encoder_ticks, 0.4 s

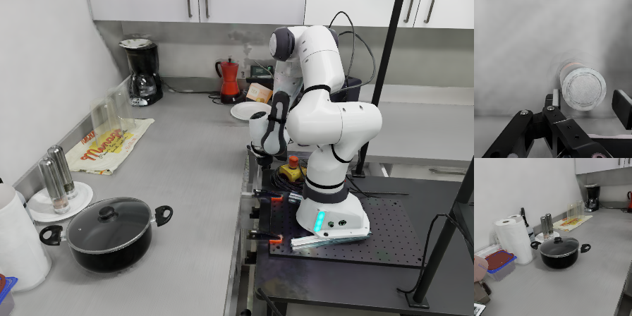R joints -77 51 3 -123 -58 166 -16, 157 -423 -108, -18 0 -98, 2 100 0, 57. Camera 181 862 844, 8 -84 -54, -100 -9 0
1176,2628,2083,648,1392,3934,1868,57

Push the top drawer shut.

971,2391,2359,497,1646,3764,1643,56
